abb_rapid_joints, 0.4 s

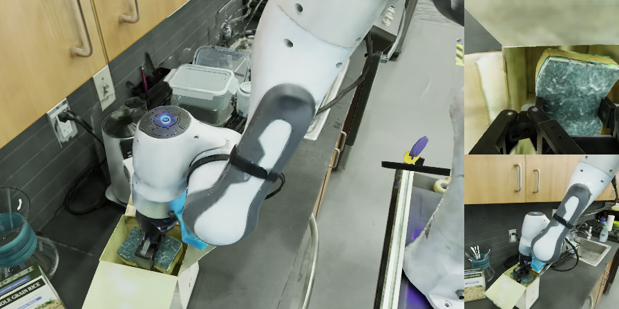R joints 27 22 -8 -133 -2 165 14, 534 192 138, 18 4 -98, -13 99 1, 58. Camera 241 528 801, 26 -67 -69, -93 -36 0
MoveAbsJ [27.5,22.3,-7.8,-133.0,-1.9,165.4,14.1], vmax, fine, tool0;
g_MoveTo 57.9;

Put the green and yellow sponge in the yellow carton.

MoveAbsJ [27.1,24.6,-7.4,-130.1,-1.6,164.1,14.0], vmax, fine, tool0;
g_MoveTo 19.9;
